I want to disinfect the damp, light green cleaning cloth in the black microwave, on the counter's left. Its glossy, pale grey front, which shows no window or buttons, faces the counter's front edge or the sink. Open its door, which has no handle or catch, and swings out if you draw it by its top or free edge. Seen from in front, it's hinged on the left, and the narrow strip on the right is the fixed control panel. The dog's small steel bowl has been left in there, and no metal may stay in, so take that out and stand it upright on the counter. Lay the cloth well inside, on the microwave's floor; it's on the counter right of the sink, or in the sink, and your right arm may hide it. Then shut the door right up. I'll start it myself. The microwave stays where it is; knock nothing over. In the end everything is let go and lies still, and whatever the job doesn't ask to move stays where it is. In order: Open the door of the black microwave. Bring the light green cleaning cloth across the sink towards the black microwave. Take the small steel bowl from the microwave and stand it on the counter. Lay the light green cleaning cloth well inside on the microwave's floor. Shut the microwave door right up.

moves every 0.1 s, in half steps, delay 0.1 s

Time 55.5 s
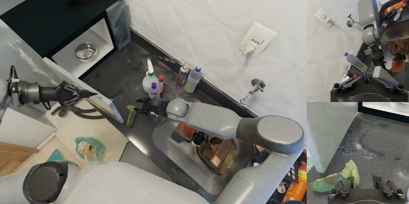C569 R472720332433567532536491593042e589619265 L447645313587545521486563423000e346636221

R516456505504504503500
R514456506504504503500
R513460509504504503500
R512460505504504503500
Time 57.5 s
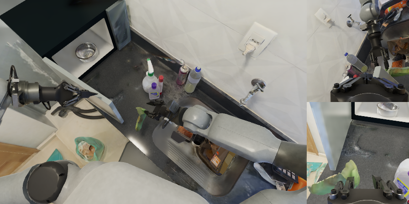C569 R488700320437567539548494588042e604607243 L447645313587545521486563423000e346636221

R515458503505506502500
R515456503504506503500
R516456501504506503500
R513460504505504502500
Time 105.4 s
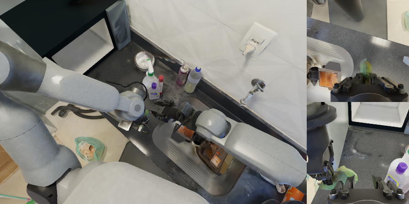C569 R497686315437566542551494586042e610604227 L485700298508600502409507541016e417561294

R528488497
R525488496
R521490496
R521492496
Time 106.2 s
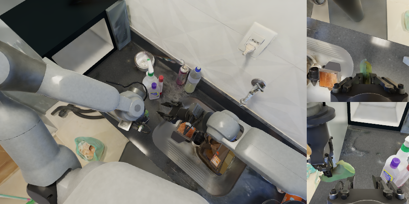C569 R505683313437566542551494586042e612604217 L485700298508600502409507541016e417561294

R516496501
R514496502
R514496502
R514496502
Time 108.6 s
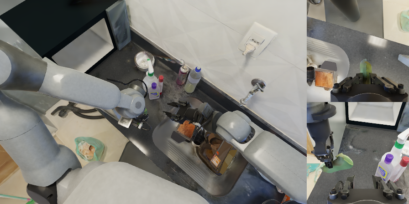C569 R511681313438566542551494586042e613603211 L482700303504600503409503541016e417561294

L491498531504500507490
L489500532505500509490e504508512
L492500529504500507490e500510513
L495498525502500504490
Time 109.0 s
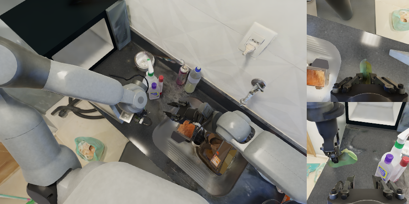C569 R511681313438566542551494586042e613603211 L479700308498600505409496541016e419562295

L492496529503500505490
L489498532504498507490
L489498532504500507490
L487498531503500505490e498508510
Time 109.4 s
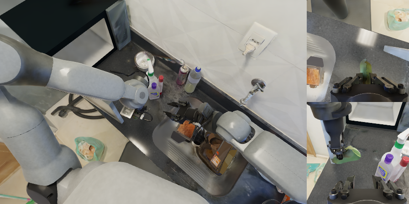C569 R511681313438566542551494586042e613603211 L477700313494600506409492540016e419563296

L487498531504500507490e495510512
L489498530503498505490
L493498526502500504490
L489498528503498505490
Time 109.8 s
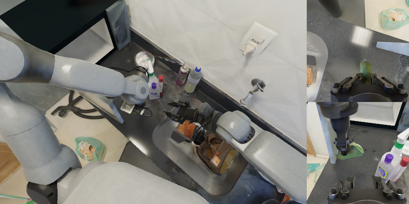C569 R511681313438566542551494586042e613603211 L475700317490599507409488540016e419564298

L488498529503498505490
L486498530503498505490
L484498531504500507490
L486498530504500507490
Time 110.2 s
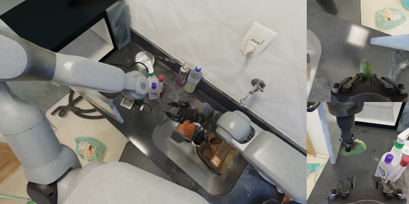C569 R511681313438566542551494586042e613603211 L471699323486599509409484538016e419565298

L486498530505500506490e495510512
L484498531505498506490e491512513
L492498524
L493498526502500504490
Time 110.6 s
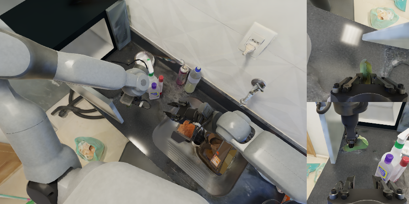C569 R511681313438566542551494586042e613603211 L468699328482598511410479537016e419566300

L485498528503500505490
L484498531505498504490
L484498531505498504490
L483498529504498507490
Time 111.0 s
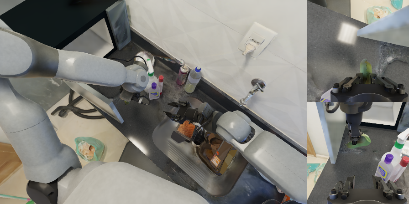C569 R511681313438566542551494586042e613603211 L465699333479597512410476536016e419567301

L483498529504500507490
L483498529505500504490e496510509
L486498525505500504490e493510508
L488500524503498505490
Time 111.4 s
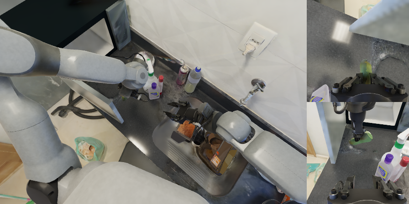C569 R511681313438566542551494586042e613603211 L462699337475596514411471535016e419568301

L487498527503500505490
L483498529505500504490
L482498527505500504490
L481498528505498506490
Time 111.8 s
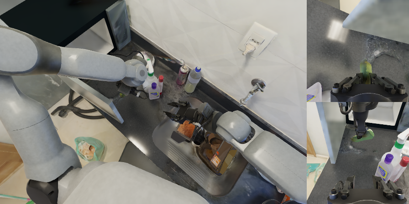C569 R511681313438566542551494586042e613603211 L459699342471594516412468534016e419569303

L481498530505498506490
L483498529505500506490e497510508
L486498525e495510507
L487500522504500503490
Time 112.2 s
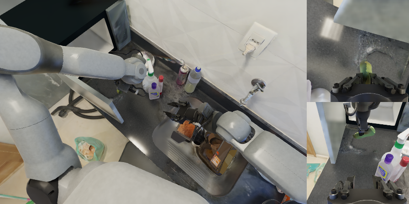C569 R511681313438566542551494586042e613603211 L455699346467593518413463532016e419570304

L484498526505500504490
L481500528505500504490
L481498530505500506490
L481500528505498506490
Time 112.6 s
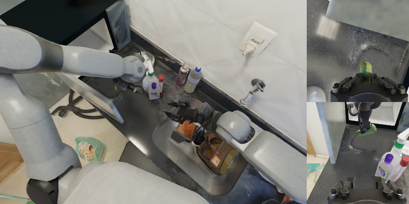C569 R511681313438566542551494586042e613603211 L452699350465591520414460531016e419571304

L482500527505500506490
L481498528505500504490
L485498523505500504490
L483498524505500504490
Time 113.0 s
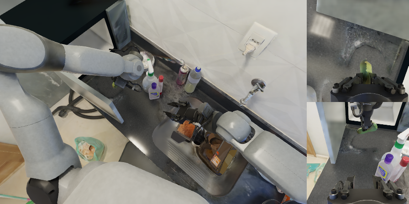C569 R511681313438566542551494586042e613603211 L448699355461589523415456530016e420572305

L481500525505500506490
L481498528505500506490
L482498527505502506490
L481498528505502506490
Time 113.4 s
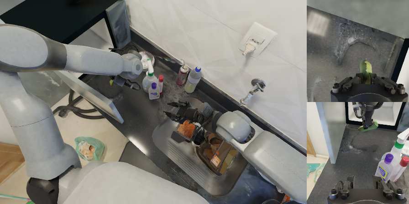C569 R511681313438566542551494586042e613603211 L444700359459587525417452529016e420573306

L480500526505500504490
L481500528505500504490
L483498524505500504490
L482500522503500505490
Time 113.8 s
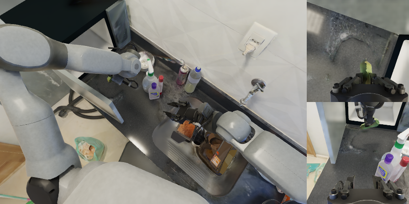C569 R511681313438566542551494586042e613603211 L441700364456585528419449528016e420574307

L481498525505502506490
L480498526505502506490
L481500525505500504490
L481500528505500504490
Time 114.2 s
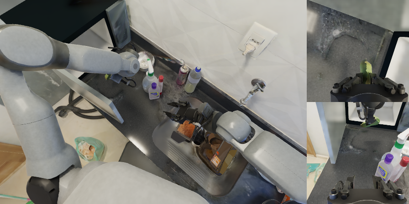C569 R511681313438566542551494586042e613603211 L436700368453583530421445527016e421575308

L478500527505500506490
L480500526505502506490
L482498522505502504490
L484498522505500504490
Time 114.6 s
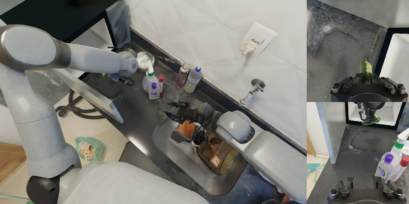C569 R511681313438566542551494586042e613603211 L433700372450580533423441526016e421576309

L481500525505500504490
L481500528505502504490
L480500526505502504490
L479500524503500505490
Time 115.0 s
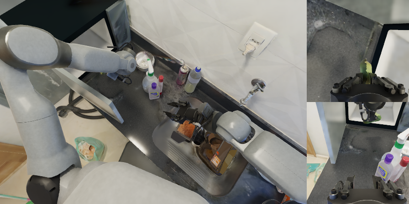C569 R511681313438566542551494586042e613603211 L429701377447577536426438525016e421578311

L479502524503500505490e513504504
L481500528505502506490e515502503
L483498524505502506490
L485500523505502504490
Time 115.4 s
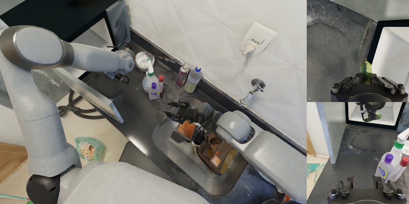C569 R511681313438566542551494586042e613603211 L424702381445575537428435524016e423579312

L482498527505502504490
L480500526505502504490
L480500526505502504490
L479502524505500504490e513504504
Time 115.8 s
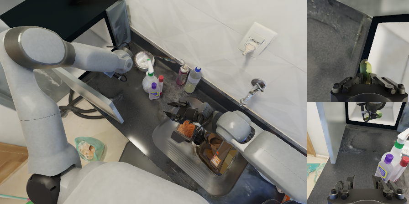C569 R511681313438566542551494586042e613603211 L421702385443572540431432524016e423580313

L480502526505500504490e516504505
L481498528505502506490
L485498523505502504490
L485500523505502504490
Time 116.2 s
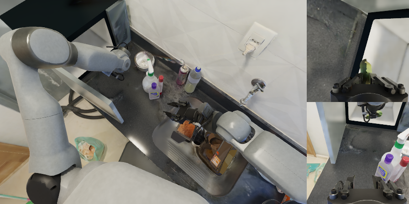C569 R511681313438566542551494586042e613603211 L417703389441569541433429523016e425582314

L482500527505502504490
L480502526505502504490
L480502526506502504490
L479502524505502504490
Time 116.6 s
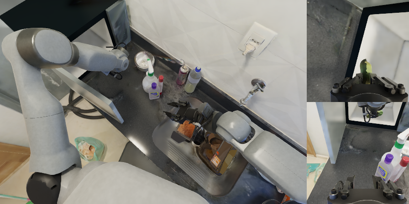C569 R511681313438566542551494586042e613603211 L413703394439566545436426521016e425584315

L479502524505502504490
L480502526505502504490
L482502522e511506504
L482502522504502503490e511506504
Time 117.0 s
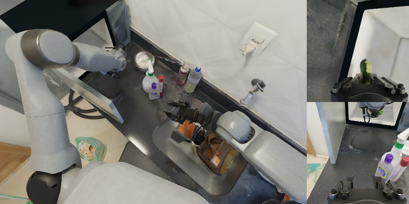C569 R511681313438566542551494586042e613603211 L409705397438564546438425521016e425586317

L481500525506502504490
L481504525505502504490
L480504526504502503490
L480502526504502503490
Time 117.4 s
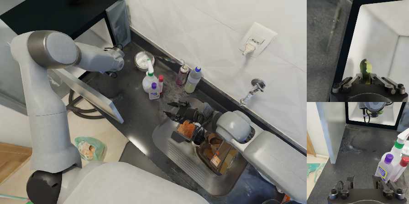C569 R511681313438566542551494586042e613603211 L405706402438561549440423520016e426589318

L477502525506502504490
L479504524506502504490
L482504518
L483502520
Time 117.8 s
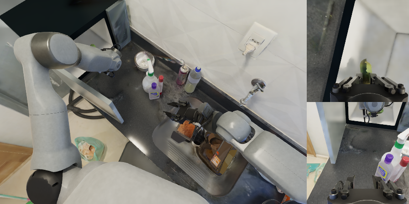C569 R511681313438566542551494586042e613603211 L401707405437559551442421519016e425591319

L481500525503502501490
L474502524
L475502522502500504490
L476500523
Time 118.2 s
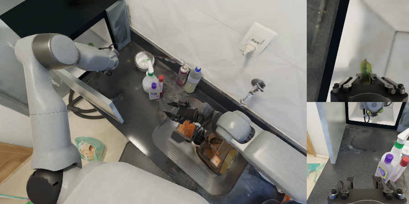C569 R511681313438566542551494586042e613603211 L397708409437558552442420518016e424594320

L479502524504500503490
L479500520
L480502519
L480500522
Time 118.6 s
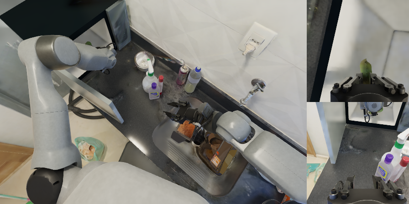C569 R511681313438566542551494586042e613603211 L393709412436556552443420517016e423596321

L476500523504500503490
L476500523
L478502523
L478498523
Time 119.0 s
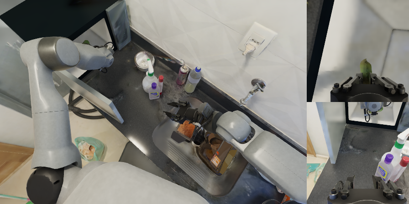C569 R511681313438566542551494586042e613603211 L389710416436555553444419516016e423599322

L482498518
L483500515502500504490
L485502514
L485504514
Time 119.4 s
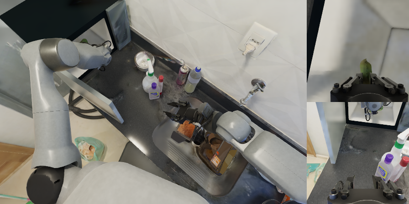C569 R511681313438566542551494586042e613603211 L385711419435554553445418516016e422601323

L488500515
L487500514
L488500513
L489500510
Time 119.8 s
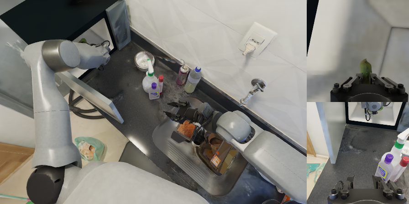C569 R511681313438566542551494586042e613603211 L383712421435554553445418516016e422603324

L491500509
L493500508
L493500508
L493500508
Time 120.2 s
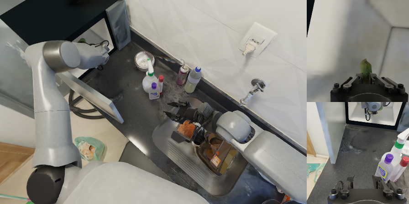C569 R511681313438566542551494586042e613603211 L382712422435554553445418516016e421604324

L493502508
L493502508
L493502508
L491502509503502501490
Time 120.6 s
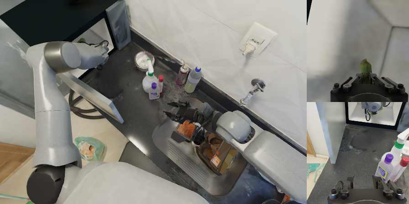C569 R511681313438566542551494586042e613603211 L381713423435554553445418516016e421606324

L491502509
L493504508e508508503
L496502509e511508504
L500498509
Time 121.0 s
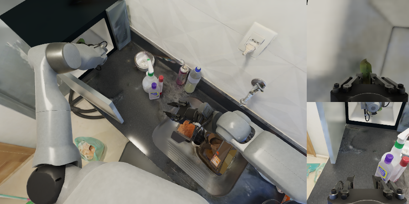C569 R511681313438566542551494586042e613603211 L379715423435554554445418516016e421607325

L504496507
L504494507
L505496504
L505496504
L505496504
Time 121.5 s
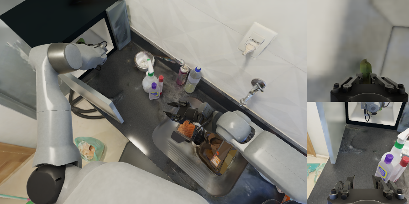C569 R511681313438566542551494586042e613603211 L379715424435554554445418516016e422608325

L502496504
hold
hold
hold
L500500500500500500531
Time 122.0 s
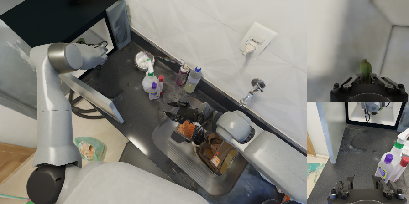C569 R511681313438566542551494586042e613603211 L379715424435553554445418516016e422608325

L500500500500500500531
L500500500500500500526
L500500500500500500509
hold
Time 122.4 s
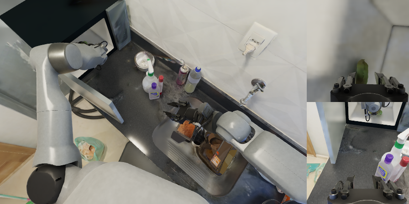C569 R511681313438566542551494586042e613603211 L379715424435553554445418516044e422608325

hold
hold
hold
L510498493
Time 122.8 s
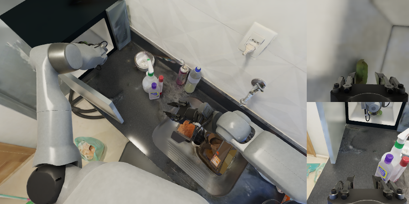C569 R511681313438566542551494586042e613603211 L379715424435553554445418516045e422607325

L520498486
L526500480
L527504477
L520504483
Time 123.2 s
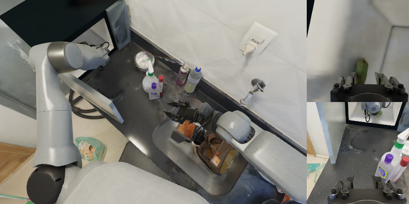C569 R511681313438566542551494586042e613603211 L382714422435553554446417515045e423606324

L522502482
L521498480
L528500479
L527500477
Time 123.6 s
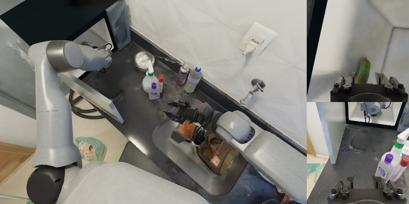C569 R511681313438566542551494586042e613603211 L387713418435553554446417515045e424603324

L527500477
L517502485
L518500486496500497500
L520496483
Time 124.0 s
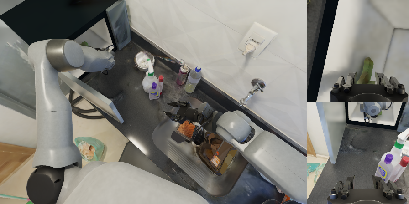C569 R511681313438566542551494586042e613603211 L390713415435554554445418516045e426601323

L526492480495500496500
L524496477495500496500
L523494479
L523496479496500497500
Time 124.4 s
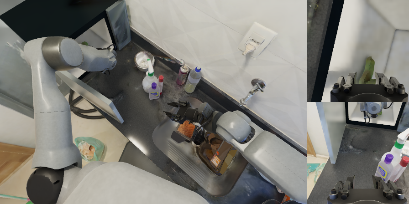C569 R511681313438566542551494586042e613603211 L395711412436556553444419517045e426597322

L520496483
L517496485498500496500
L517496485
L515496486496500497500
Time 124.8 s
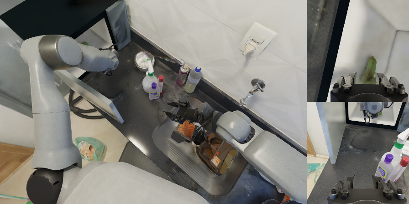C569 R511681313438566542551494586042e613603211 L398709409437557552442420518045e426595321

L513498486
L512498487
L512500487498500496500
L512498489e491492496
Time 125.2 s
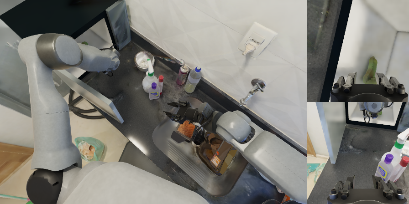C569 R511681313438566542551494586042e613603211 L400708407437559552442421519045e426593320

L511498490
L506502490
L506502490496500497500
L506500490
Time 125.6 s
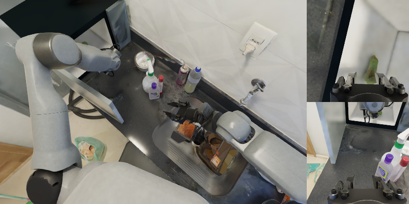C569 R511681313438566542551494586042e613603211 L402708406438560551441422519045e426591319

L506498490
L505502488
L508502489
L509500491496500497500
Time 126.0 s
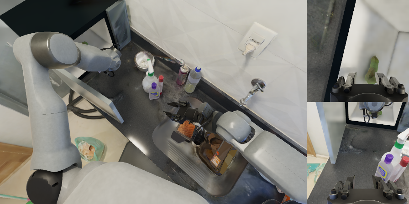C569 R511681313438566542551494586042e613603211 L403707405439560551440422520045e425590319

L511498490
L509498491
L505502493
L503502496
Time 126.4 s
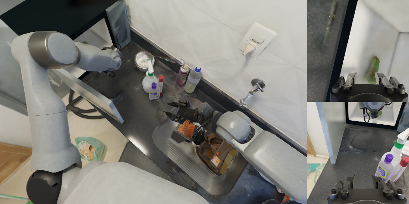C569 R511681313438566542551494586042e613603211 L404706404439561550439423520045e425589318

hold
hold
L503502496
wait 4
L503492492501496497492
L505482484500494496492
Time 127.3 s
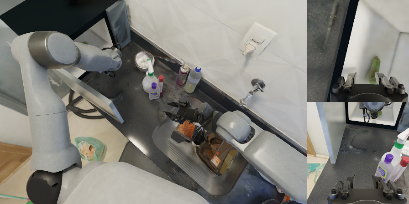C569 R511681313438566542551494586042e613603211 L404706403439562550439424520044e425588317

L509478482499496494494
L509478482501496493500
L505480479502494495500
L505480479502494495500
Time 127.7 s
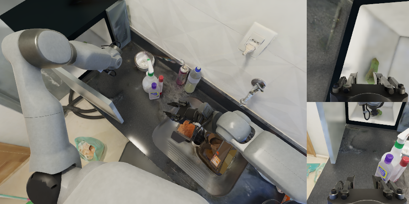C569 R511681313438566542551494586042e613603211 L406701399440564548435426518038e424584315

L508482480499494494500
L505484484499494494500
L505482484502494495491
L504482482502494495491
